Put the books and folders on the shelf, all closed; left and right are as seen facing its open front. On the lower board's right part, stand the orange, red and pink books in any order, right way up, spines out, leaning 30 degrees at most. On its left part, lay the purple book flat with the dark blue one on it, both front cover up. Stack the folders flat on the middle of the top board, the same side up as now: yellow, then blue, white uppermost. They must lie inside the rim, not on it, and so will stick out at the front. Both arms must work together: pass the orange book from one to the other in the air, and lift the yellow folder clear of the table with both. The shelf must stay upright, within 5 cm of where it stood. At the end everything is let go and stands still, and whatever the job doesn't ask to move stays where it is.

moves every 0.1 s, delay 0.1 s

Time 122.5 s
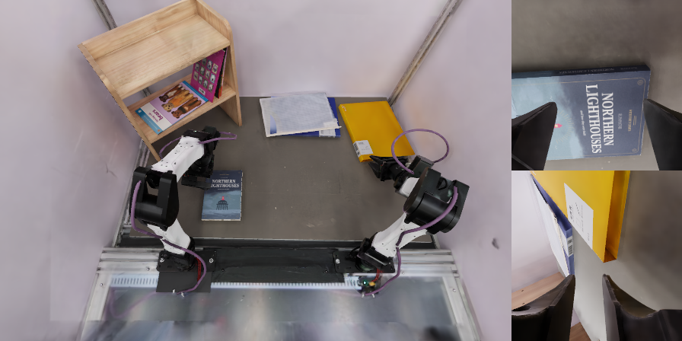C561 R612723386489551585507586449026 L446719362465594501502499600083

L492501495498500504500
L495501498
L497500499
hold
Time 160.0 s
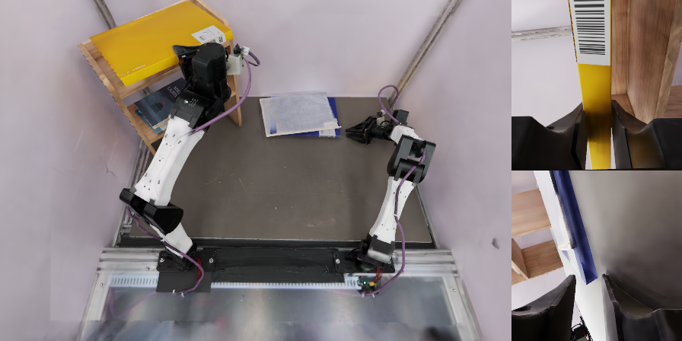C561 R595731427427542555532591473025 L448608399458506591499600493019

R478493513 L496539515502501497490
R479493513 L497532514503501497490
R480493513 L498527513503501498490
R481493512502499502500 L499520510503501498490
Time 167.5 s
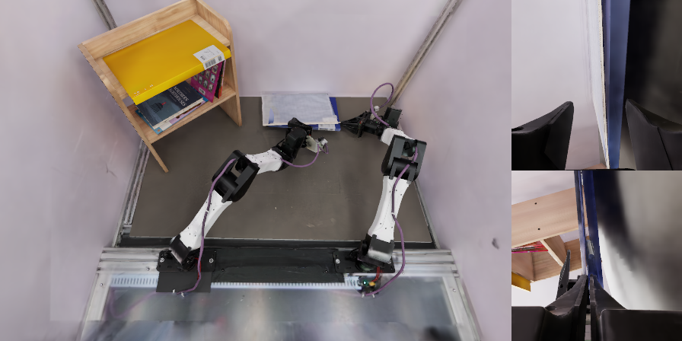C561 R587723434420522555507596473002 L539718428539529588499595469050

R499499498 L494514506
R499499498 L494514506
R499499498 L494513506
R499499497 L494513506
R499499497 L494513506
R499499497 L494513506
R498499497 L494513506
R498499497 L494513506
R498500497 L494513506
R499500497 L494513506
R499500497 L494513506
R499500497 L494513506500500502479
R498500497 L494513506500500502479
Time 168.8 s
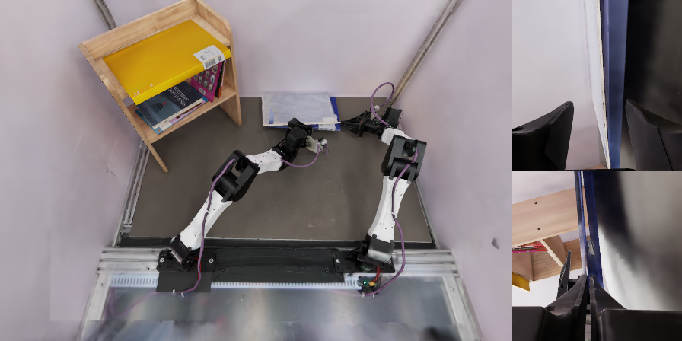C561 R588723434420522556508596474002 L539719428539529587498595469047

R498500497 L493511507500500501485
R498500498 L492505509
R498500498 L492504509
R498501498 L492505509
R498501498 L492505509
R498501498 L492504509505499500470
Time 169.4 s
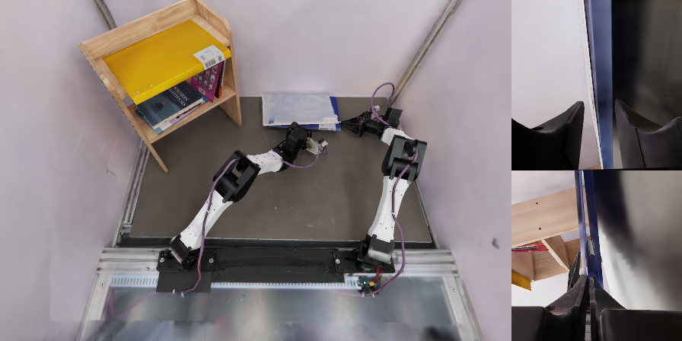C561 R588723434420521556507596473002 L539721428539531587497595468029

R498501498 L492505509508499500470
R498501498 L492503510512499499481
R497501498 L491500511515499499485
R497502498 L490499511515500499485
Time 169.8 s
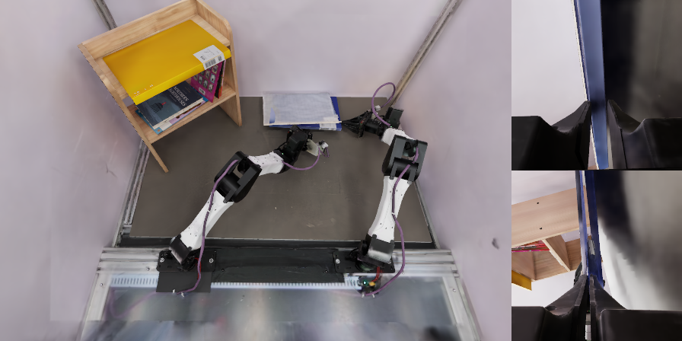C561 R589723434420521556507596474002 L540723427538530587497595469015

R496502498 L489497511515500500485
R496502498498499502514 L489495511512500500490
R496502498497499502510 L489494512511501500490
R496502498497499502508 L489494512509501501490
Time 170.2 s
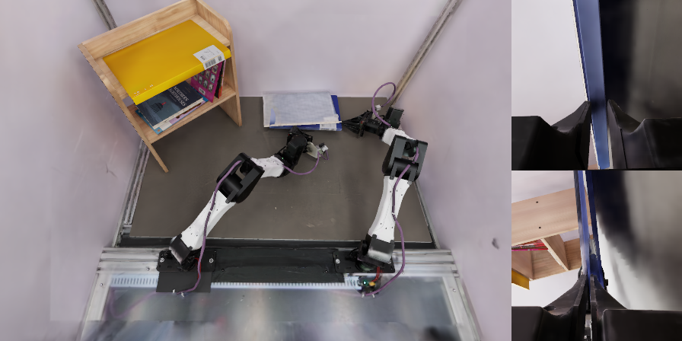C561 R588722433418519554506597475008 L541724427539523589498597475013

R500506505500503497500 L486493512508499501488
R502507507500504496500 L480492513507497500500
R503508508501505495500 L480493513507497500500
R503507508501504495500 L480495512506497499500
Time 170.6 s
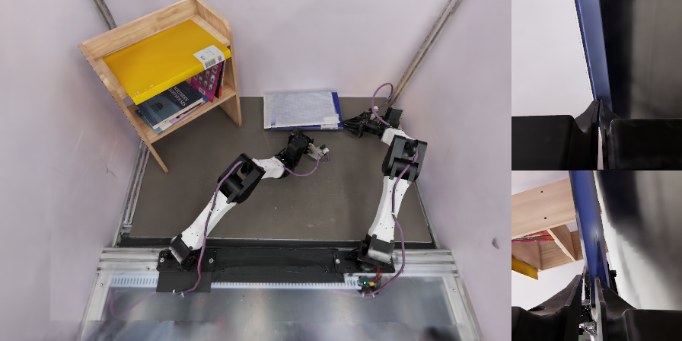C561 R587721432416518551503596473012 L542723426541521589496598479000

R503507507501504496500 L480498512504497499500
R506505504501503496500 L480502511502497500500
R509503501501503497500 L479506510501496501500
R516501496502502497500 L479507509501496501500
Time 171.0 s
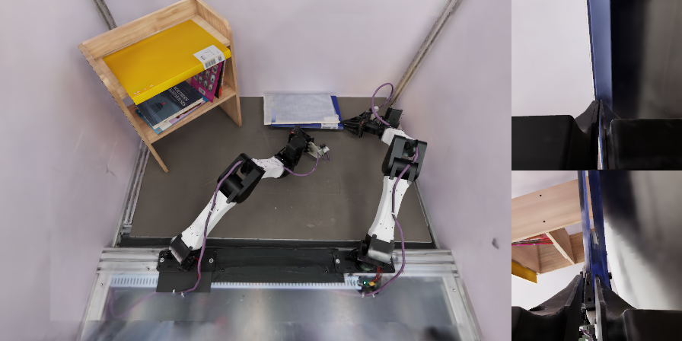C561 R587722432417519552504596472012 L543721427542517589498598482000

R523499491501502497500 L479506509501496501500
R528497487501502498500 L480506509501496501500
R531494485 L482503510501496501500
R530490487 L482498509503495500500
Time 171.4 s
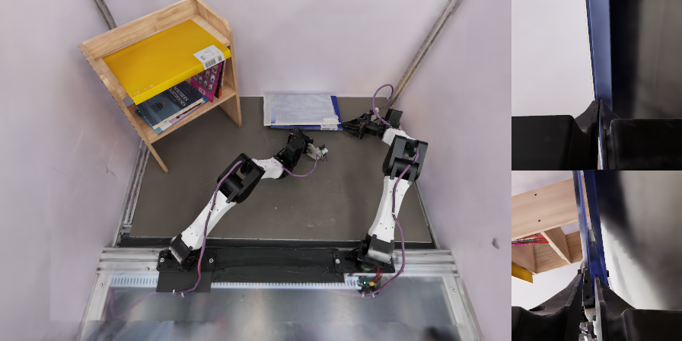C561 R589724431417521552506596472011 L542722426543518588497598482000

R525487489 L482496507504495500500
R517487492 L481492502506495501500
R514488495 L495491488507499501500
R513488497502502499500 L510485476510502501500
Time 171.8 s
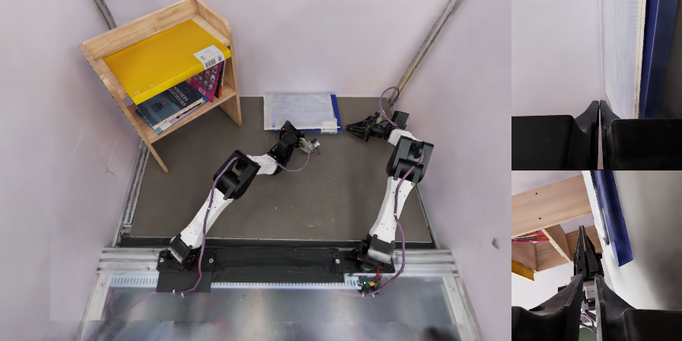C561 R593724428417521552506596471011 L531721433536514592498599486000

R513488498502502499500 L518472470514504500500
R512488499503502499500 L525456471514506499500
R512488499503502499500 L530446471511507498500
R512489499503502499500 L537430470509510497500
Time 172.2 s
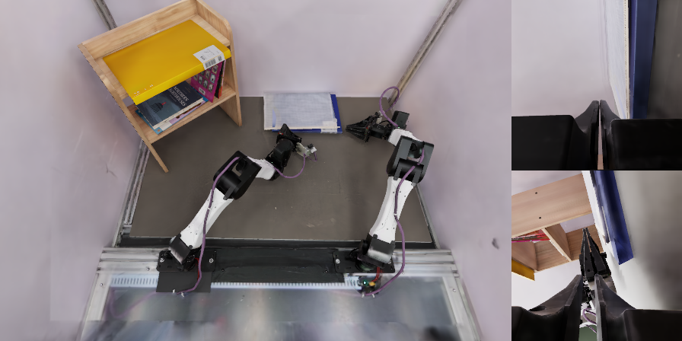C561 R593723428417521552506595471011 L529722430536508593494600493000

R509492499 L541414468509512496500
R505497499 L543408465508514496500
R500503499 L544414463506515497500
R497505500 L543427461502517500500
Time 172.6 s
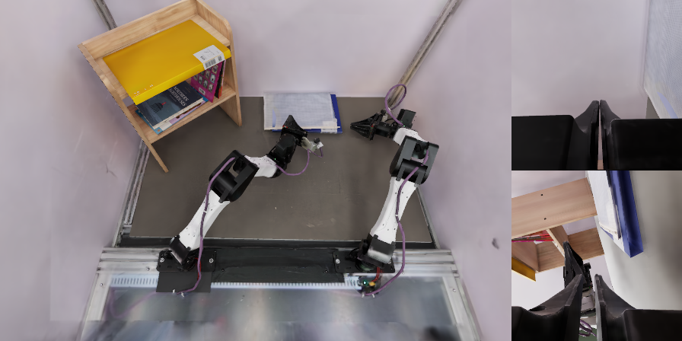C561 R597719428419520555506596473011 L533704427539499592498600502000

R498505500 L543438459500518502500
R498504500 L541443458498519504500
R499504500 L539443456497520504500
R499504500 L537441454497521503500
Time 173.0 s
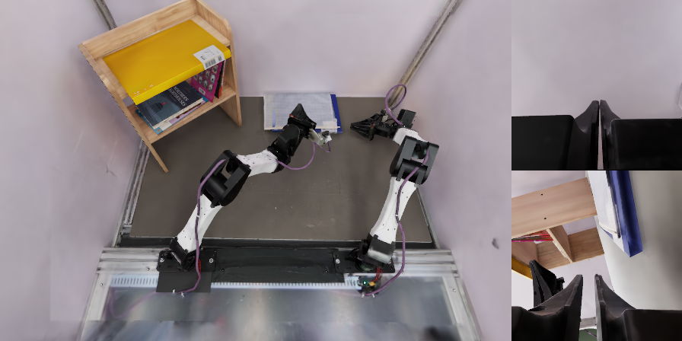C561 R597720427419520555506596473011 L540680420550493586501600507000

R499504500 L535438453497522502500
R499503500 L532436452497522502500
R499503500 L530435451497522502500
R500503501 L527432450497522502500
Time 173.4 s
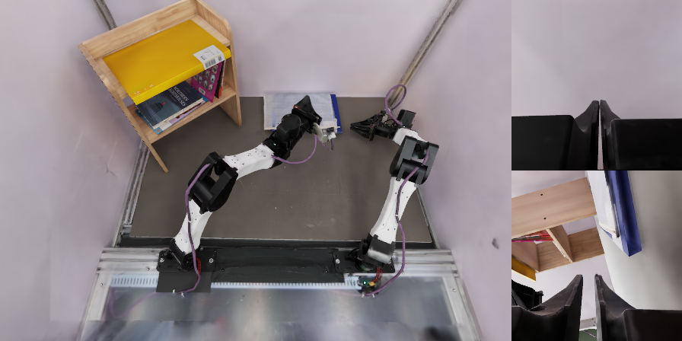C561 R597720427419520555506596473011 L544664414561494579501600507000

R500502501 L523427449498522501500
R500502501 L517427448498521500500
R500502501 L513428448499520500500
R500502501 L506431449499517501500
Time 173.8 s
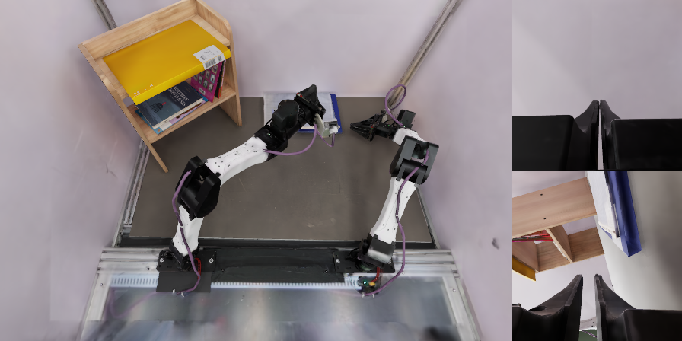C561 R597720427419520555506596473011 L545644406572494569501600507000

R500502501 L501434450499515501500
R500502501 L492437453500511503500
R500502501 L485439456502507504500
R500502501 L476443462503501506500
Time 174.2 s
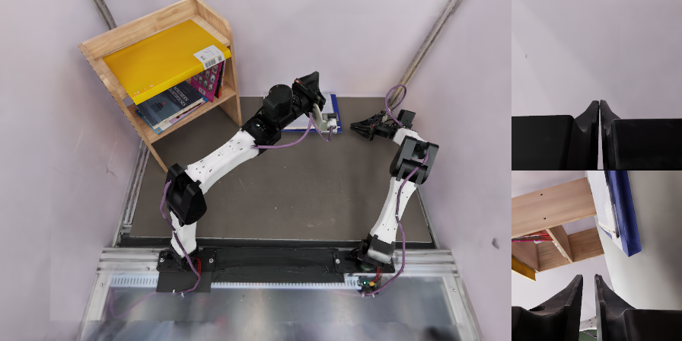C561 R597720427419520555506596473011 L542625398577492563503600509000

R500502501 L469447467503496506500
R500502501 L459456475499490504500
L450463482495485501500
L442471487493481499500
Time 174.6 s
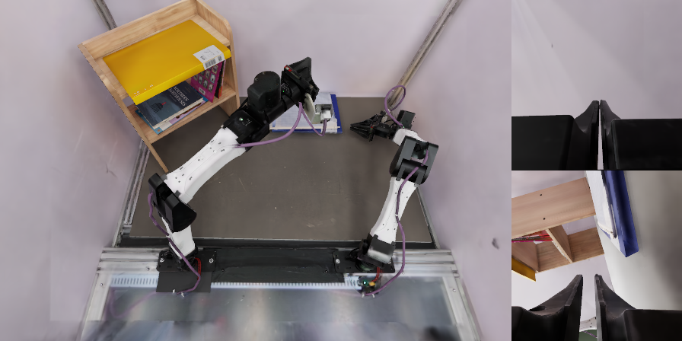C561 R597721427419520554506596473011 L531610393574491567500599513000

R500498501 L438475490492478498500
R500497501 L436480491492476497500
R500497501 L435481492493474497500
R500497501 L434485493493473498500
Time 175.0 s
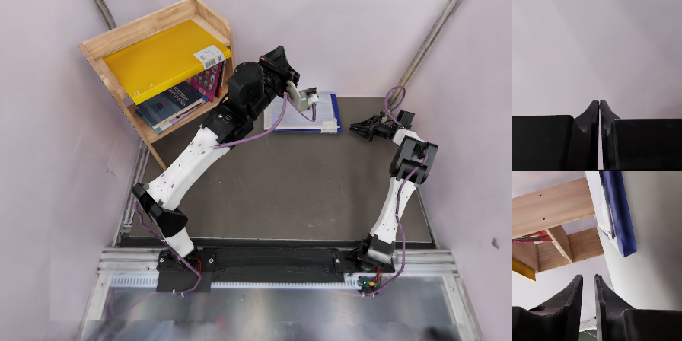C561 R597721427419520554506596472011 L513602394556493582498600510000

R500498501 L432487493494472498500
L431489492495471498500
L431491491495471499500
L431491489495471498500
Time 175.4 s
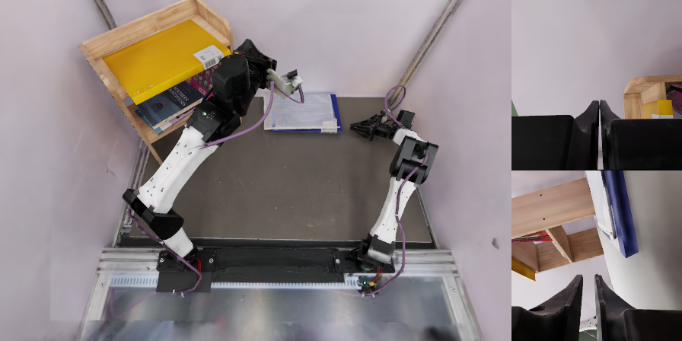C561 R597721427419520555506596473011 L492599397530496595496600505000

L431491488496470498500
L433494487496471497500
L437497486496472497500
L447498485496476496500
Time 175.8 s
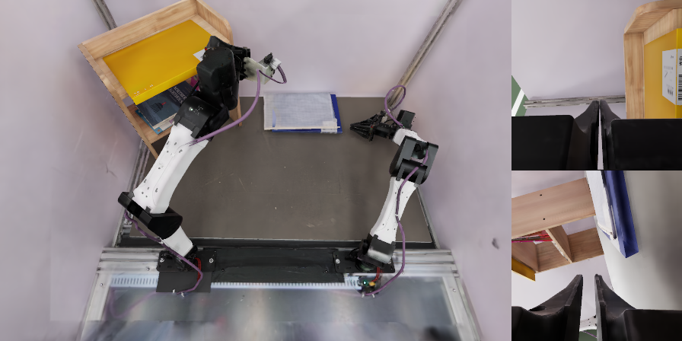C561 R597721427419520555506596473011 L474598398503498600495600502000

L456498485497480496500
L471499487498486496500
L483503490497490498500
L495504492497495498500
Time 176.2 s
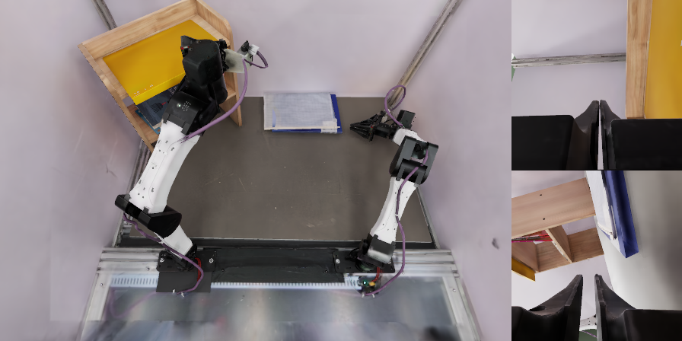C561 R597721427419520555506596473011 L455596397476499597498600500000

L503503493497499499500
L507503495
L509505496497502499500
L510505497497502499500
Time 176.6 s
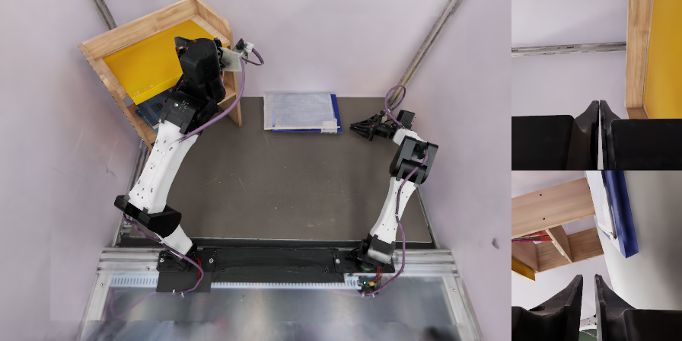C561 R597721427419520555506596473011 L452596396472499596498600500000

L510504497498502499500
L509504497
L509504498
L508503499
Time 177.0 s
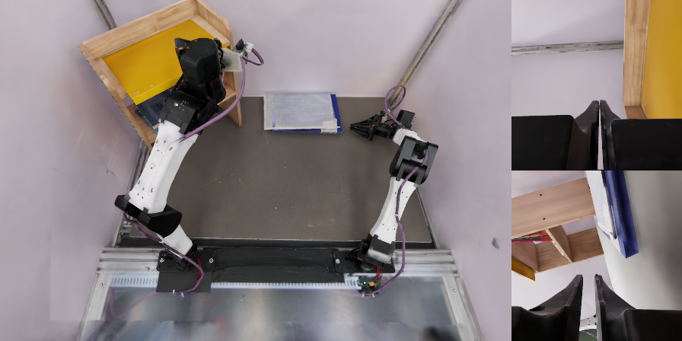C561 R597721427419520555506596473011 L453596395472501596499600499000

L505502499
hold
hold
hold
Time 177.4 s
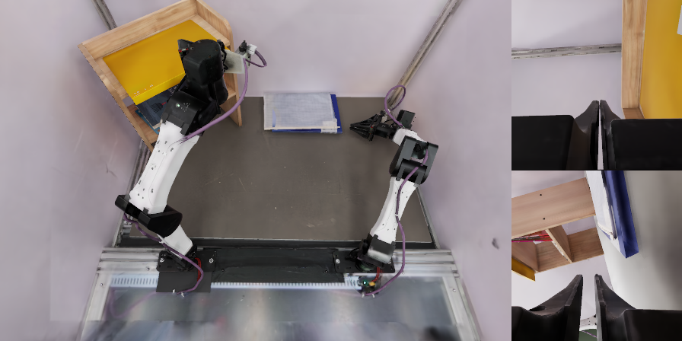C561 R597721427419520555506596473011 L454597395473502596499600498000

R498504507504504489508 L505507503498501501500
R497509514508509478508 L511515507497501501500
R498513513505508476512 L524534514493501502500
R501512508500507477507 L536552522490502503500
R506509505498505482505 L548569529488503504540
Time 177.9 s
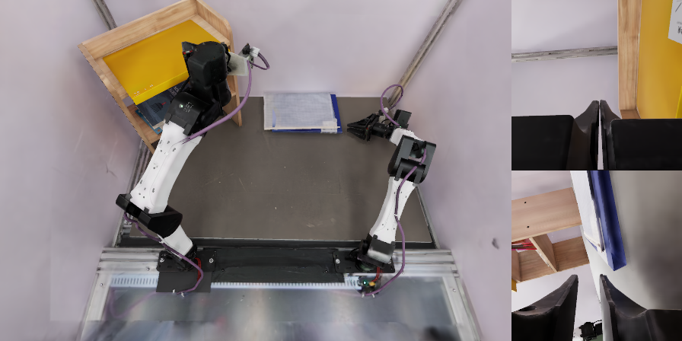C561 R595725430423528558517596476023 L458600396474504596499600495000

R510509502496505486500 L554578532488503503540
R509505502497504489500 L554579530490504502540
R507504501497503492500 L553576527493504500512
R504502502498503494500 L551574525495505499508
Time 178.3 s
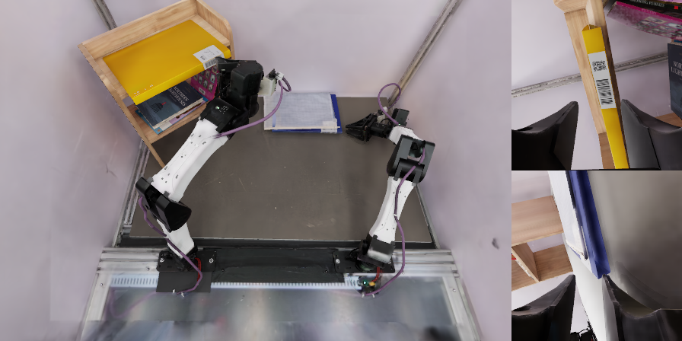C561 R595729430428537558527593474025 L474625404478518596491598480044

R502500504498502496500 L551572524496506498500
R498502506498502497500 L551574523497507497500
R496502508498502497500 L553575523498509495500
R494506508498502497500 L554577521498511494500
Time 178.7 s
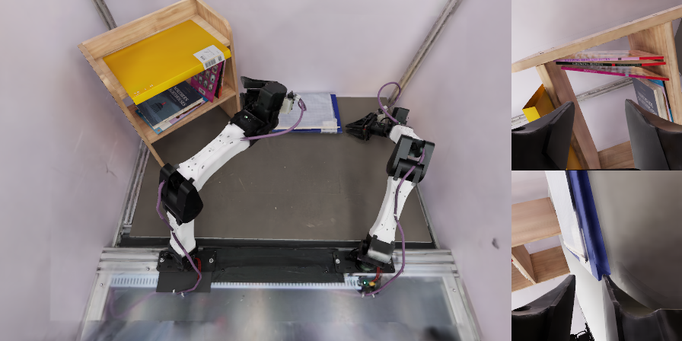C561 R595728431428538558529592475025 L490649410483525595487595473048

R493508509497503498500 L556577521499513492500
R494509510497504498500 L556576519499515490500
R494510512497504498500 L557576519500516489500
R495510513497504498500 L557576517500518487500
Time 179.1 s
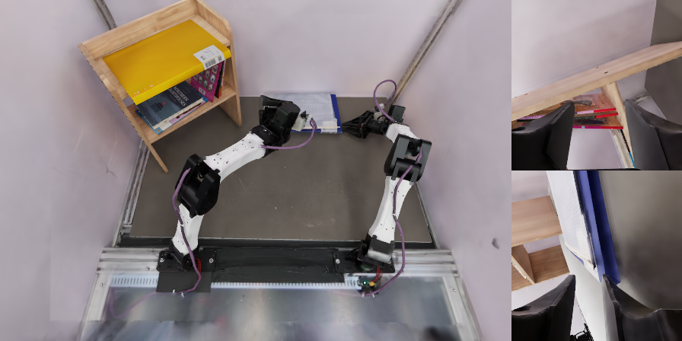C561 R591727433428538558530592476025 L505675415495531595487594469048

R494511514497504498500 L557577516501519486500
R494512513497504498500 L555575513501521485500
R494512513497504498500 L554571511501522484500
R496511512497504499500 L548558509502521484500
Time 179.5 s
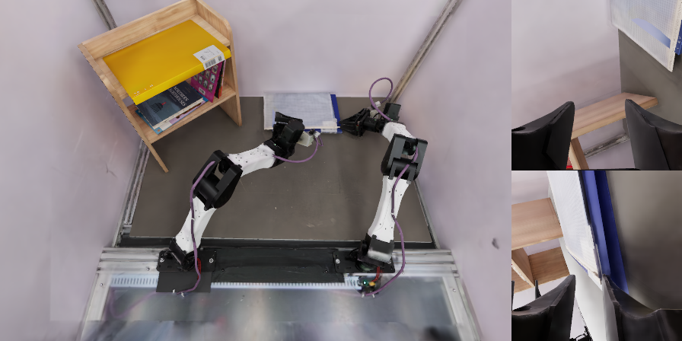C561 R588727436428538558530592476025 L520701419513535593489594467048

R497509512497504499500 L543546507502520484500
R500511509496504498490 L533529504503516486500
R502513507495504497490 L525518503503513488500
R504517504495504497477 L516506503503508491500
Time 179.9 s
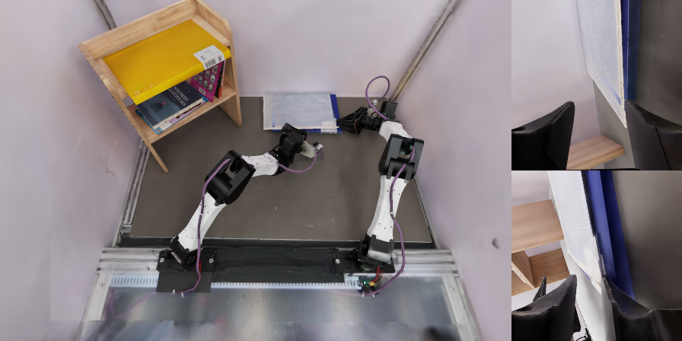C561 R586727438428538558530592476023 L530718421529535589493594466048

R505521500495504497484 L509501502503505494500
R505520498494504498492 L504500502502503496500
R505518498494504498500 L502500502502502497500
R505515498495504500500 L502501502502502497500
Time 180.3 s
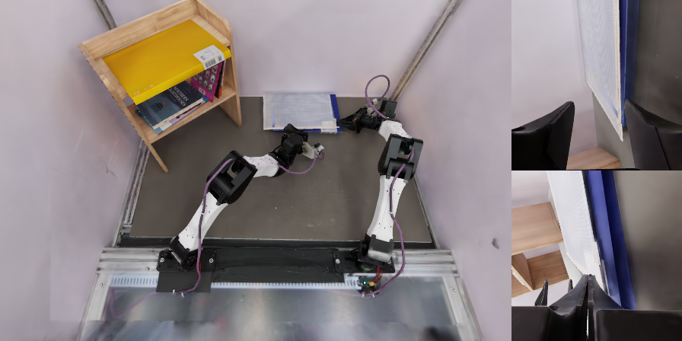C561 R586727439429539558531592477000 L533719421535531588496595468048

R505513498495503501500 L501502501501502498500
R505510498495503504500 L500503501
R505507498495503508500 L499504501
R505502497496502512500 L498503500
